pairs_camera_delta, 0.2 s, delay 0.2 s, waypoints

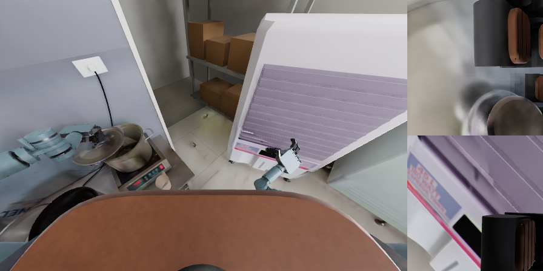R 465 91 726, -19 -6 98, -97 13 -18, 144, tips -79 -43 124, -125 -203 92, -100 -217 86, -14 -81 62, 5 -92 53. L -625 32 667, -6 83 55, -79 -38 49, 31, tips -72 80 103, -75 122 111, -50 129 109, -12 82 60, 8 92 54. Base. Camera 929, -1 -64 -77

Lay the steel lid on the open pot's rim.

R: position x=+0 y=+0 z=+0 rotation rx=+0.1 ry=+0.2 rz=-0.2 grip=+1 index index_x=+0 index_y=+0 index_z=-1 middle middle_x=+0 middle_y=+0 middle_z=+0 | L: position x=-83 y=+34 z=-38 rotation rx=+0.2 ry=-3.1 rz=-3.7 grip=-31 thumb thumb_x=-1 thumb_y=+0 thumb_z=+0 middle middle_x=+0 middle_y=+0 middle_z=+0 ring ring_x=+0 ring_y=+0 ring_z=+1 little little_x=+0 little_y=+0 little_z=-1
